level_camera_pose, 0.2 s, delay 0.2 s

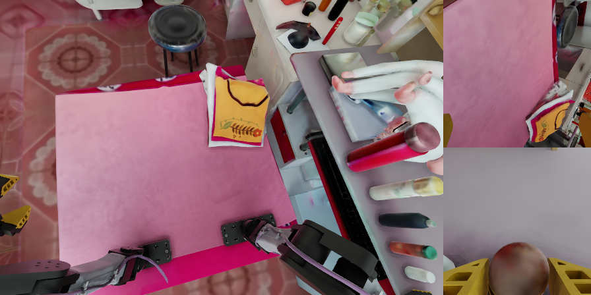R 576 529 -214, 86 40 31, 32 5 -95, 40. L -449 572 49, 22 65 73, 11 -75 65, 93. Camera 776, 10 94 32, 99 -11 0
R644632197586540531532505405040 L388643262522565573511425565093

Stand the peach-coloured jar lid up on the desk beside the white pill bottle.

R645632195588536530532502405000
